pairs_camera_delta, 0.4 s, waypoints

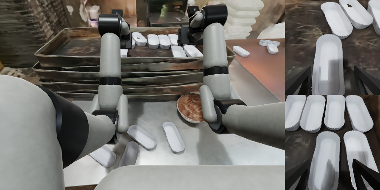R 200 -250 654, -7 -10 99, 100 -5 6, 63. L -98 -236 649, 0 -15 99, 100 1 0, 64. Base. Camera 606, -1 -71 -71

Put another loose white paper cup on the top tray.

R: position x=+19 y=+61 z=-67 rotation rx=+7.2 ry=-6.6 rz=-7.5 grip=+1 | L: position x=+15 y=+86 z=-42 rotation rx=+6.2 ry=+1.5 rz=+1.8 grip=+1 | base forward=+0 left=+0 turn_left=-0.1
